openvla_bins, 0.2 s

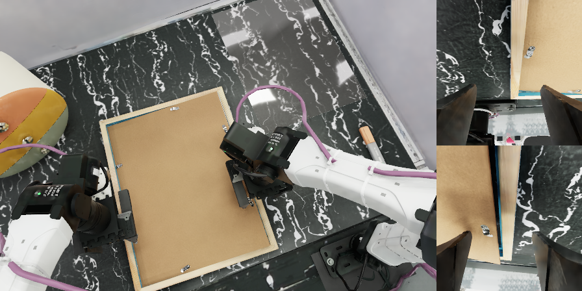R 92 119 708, -9 34 94, 94 -27 19, 69. L -222 205 657, 4 36 93, 95 -29 7, 72. Camera 757, 0 -29 -96

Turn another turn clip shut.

129 129 129 128 128 128 206 127 131 130 126 129 128 215
